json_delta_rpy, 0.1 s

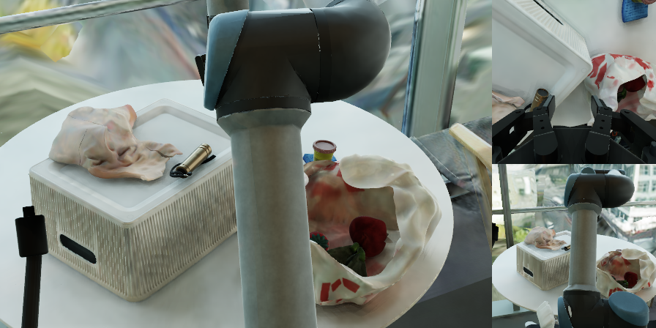R 680 50 248, -36 0 -93, -23 -97 9, 50. Camera -566 323 939, 82 -19 -55, -23 -97 0

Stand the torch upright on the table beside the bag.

{"arm": {"position": {"x": -6.7, "y": 12.1, "z": -7.2}, "rotation": {"roll": 1.1, "pitch": 4.2, "yaw": -5.4}, "grip": 0.50}}
